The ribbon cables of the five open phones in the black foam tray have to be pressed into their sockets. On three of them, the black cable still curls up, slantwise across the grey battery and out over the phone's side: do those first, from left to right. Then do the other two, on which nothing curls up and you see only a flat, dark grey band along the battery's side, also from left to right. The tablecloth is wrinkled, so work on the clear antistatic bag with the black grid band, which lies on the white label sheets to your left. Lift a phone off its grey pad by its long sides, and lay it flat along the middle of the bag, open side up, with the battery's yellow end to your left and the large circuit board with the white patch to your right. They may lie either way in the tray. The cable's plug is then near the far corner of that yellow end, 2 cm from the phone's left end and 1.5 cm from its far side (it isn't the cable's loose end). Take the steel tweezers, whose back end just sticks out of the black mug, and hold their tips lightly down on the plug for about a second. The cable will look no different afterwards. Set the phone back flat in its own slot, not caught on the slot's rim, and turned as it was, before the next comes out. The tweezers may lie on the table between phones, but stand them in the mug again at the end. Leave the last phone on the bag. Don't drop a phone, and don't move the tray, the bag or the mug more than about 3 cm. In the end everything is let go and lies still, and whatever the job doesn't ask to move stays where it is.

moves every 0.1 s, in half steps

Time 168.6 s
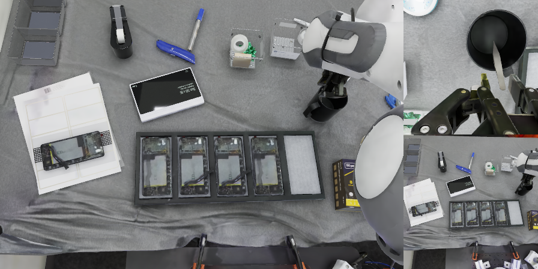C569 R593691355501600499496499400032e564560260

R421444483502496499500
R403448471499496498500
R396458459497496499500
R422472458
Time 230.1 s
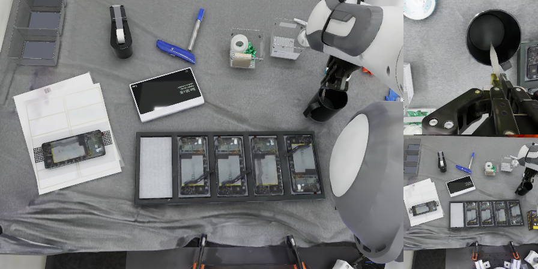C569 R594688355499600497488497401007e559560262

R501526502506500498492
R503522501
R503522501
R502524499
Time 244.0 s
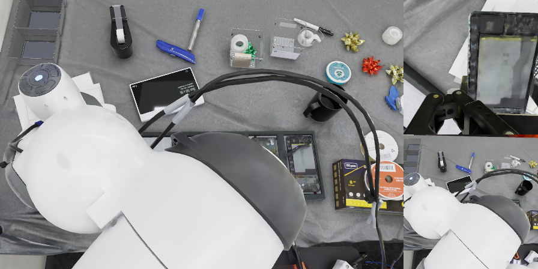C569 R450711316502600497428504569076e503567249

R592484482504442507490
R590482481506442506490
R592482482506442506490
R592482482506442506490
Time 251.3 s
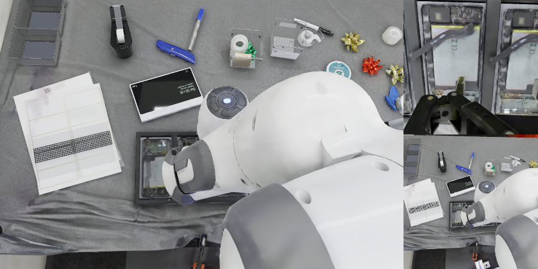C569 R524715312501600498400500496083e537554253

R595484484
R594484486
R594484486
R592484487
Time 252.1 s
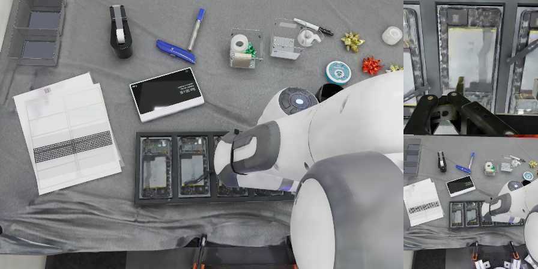C569 R554714312500600498400500497083e549553253

R559492487
R538504489
R522514493
R513522494
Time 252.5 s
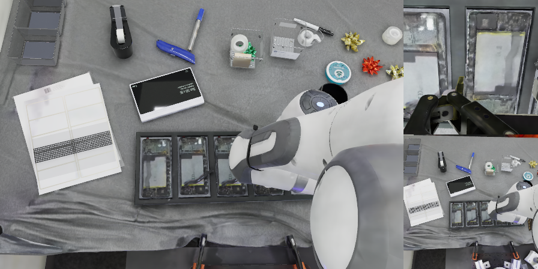C569 R561715311500600498400500497083e552554254

R507526493
R502522496
R499520498
R497518502
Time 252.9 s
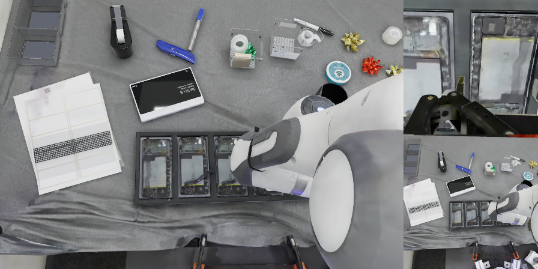C569 R562718310500600498400500497083e553556257

R495518503
R494520502
R496516501
R496512501
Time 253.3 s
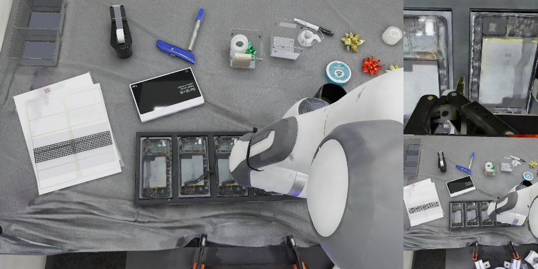C569 R562721310500600498400500497083e553557259

R496506501
R496502501
R496500501
R496498501
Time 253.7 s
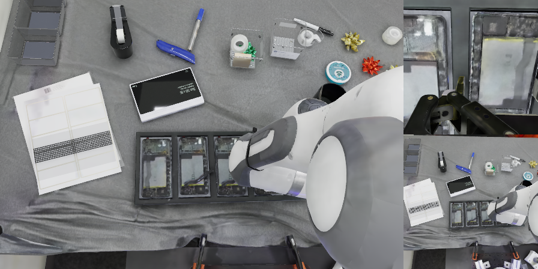C569 R562722311500600498400500497083e553558260

hold
hold
hold
hold
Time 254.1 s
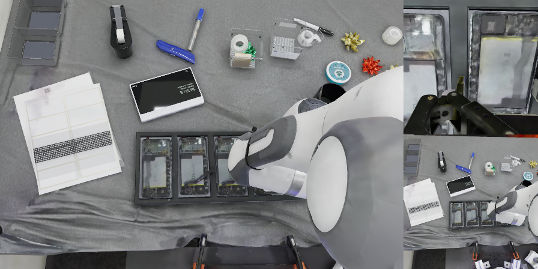C569 R562722311500600499400500497083e553558260

hold
R501500497
R501502497
R499502498502502499460
R499502498500502500460
R499502496500502500460
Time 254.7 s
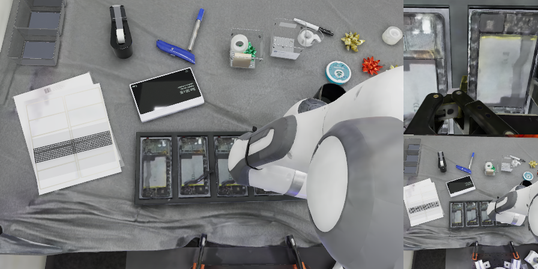C569 R562721311500600499400500498076e553558260

R499502496500500500460
R499502496500500500460
R499502496500500500460
R499502496
R499502496
R499502496
R499502496
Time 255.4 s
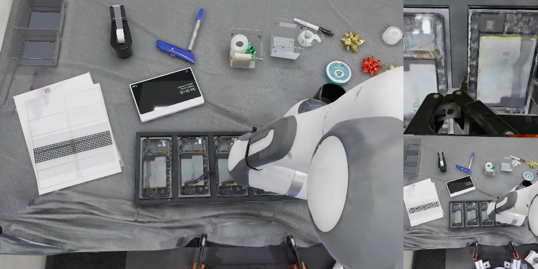C569 R562721311500600500400500498076e553558259

R499488496
R499472496
R497444495500508500490
R493416497498514501490
R464414500498522501490
R433420504498528501490
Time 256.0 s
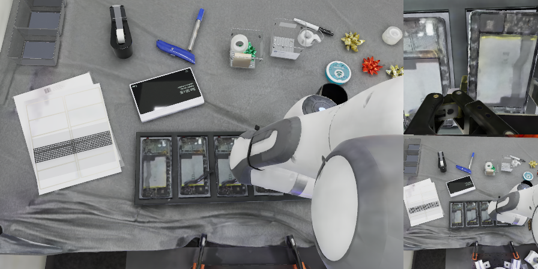C569 R561715311499600500400499504076e552554255

R408436503499530498490
R396456499497528499490
R396468499497528499490
R402476501497528499490
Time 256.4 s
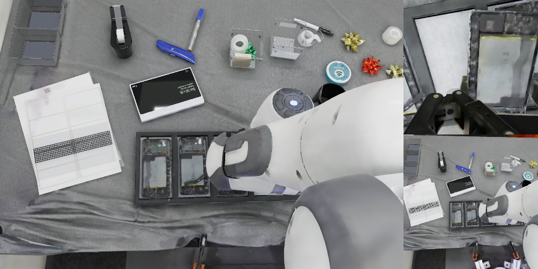C569 R547711312499600501401499516076e546551250

R407480504497528499490
R406480507496528498490
R406480510496526498490
R405480516496526498490
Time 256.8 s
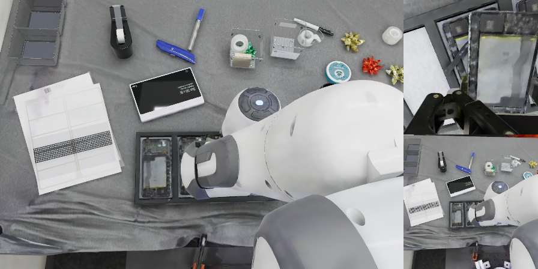C569 R531711311499600501405498530076e540551249

R404482518496526498490
R407484519496528498490
R405488520496528498490
R405492520497528495490
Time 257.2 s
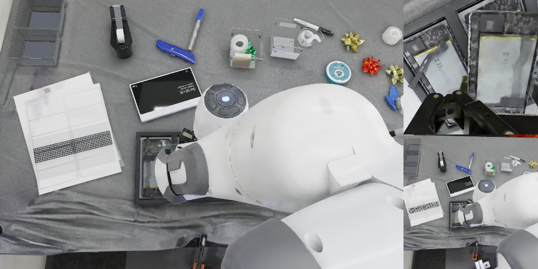C569 R517709312498600501409498542076e535552248

R403494521497528495490
R402494519497526495490
R401494521497526495490
R403494521497526495490
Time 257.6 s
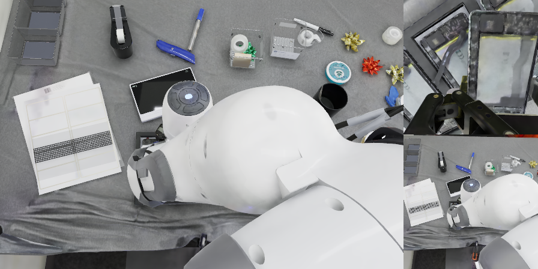C569 R502710313498600501415497553076e529553249

R403492524497528495490
R403492524497528495490
R403492524497528495490
R402492522497528495490
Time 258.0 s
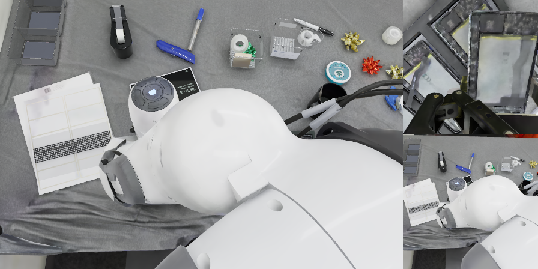C569 R488710314498600501422498563076e523556249

R399494522497528495490
R399494522497528495490
R396492521497528495490
R396492521497528495490
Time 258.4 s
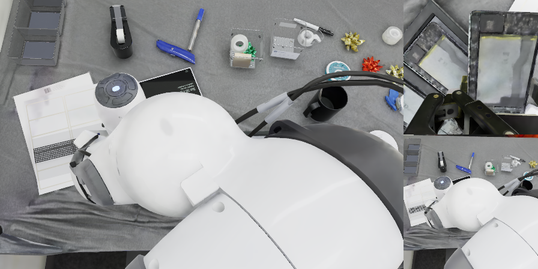C569 R474710315498600501431498572076e516559250

R396492521497528495490
R395492522497528495490
R394492521497530495490
R394490521498530497490
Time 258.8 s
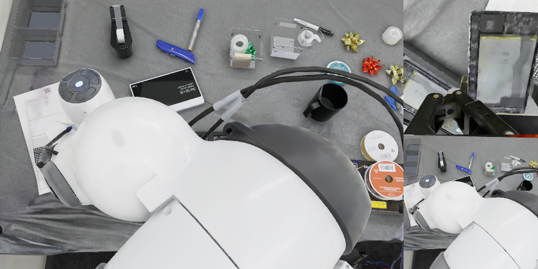C569 R459710316497600500440498580076e510563250

R392490522498530497490
R392490522498528494490
R394490521498528494490
R392498522498530494490
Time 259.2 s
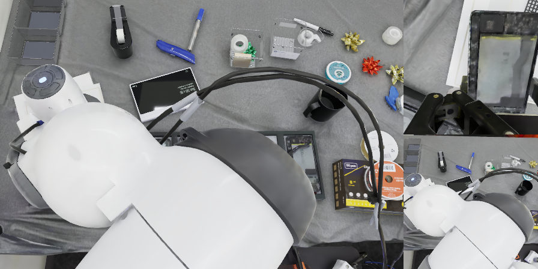C569 R447710317497600500450499586076e504567250

R395504519498532494490
R402510519498530494490
R426506518499524496490
R449516517499520496490
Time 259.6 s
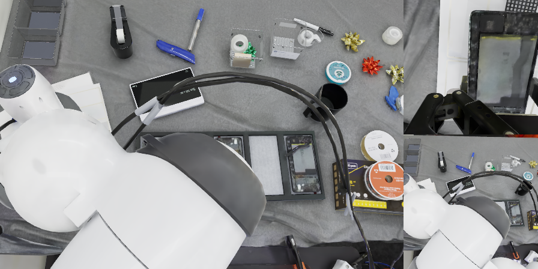C569 R433714318497600500462499593076e496574251

R471520514499516496490
R482522512498514494490
R483518511499512496490
R481512511501510494490
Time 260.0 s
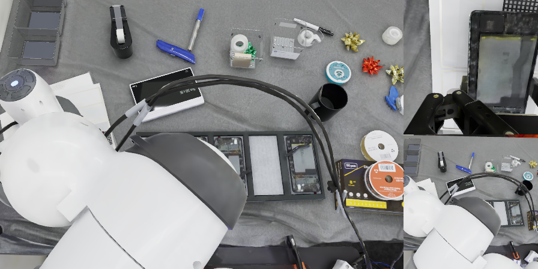C569 R432719319498600499467500594076e494578253

R479502509502508496490
R479498512503508498490
R479498512503506498490
R479498512
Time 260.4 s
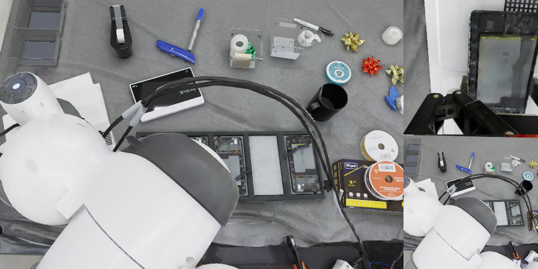C569 R432722318499600498469501595076e492581253

R479500512
R479498512
R479492512
R477488513
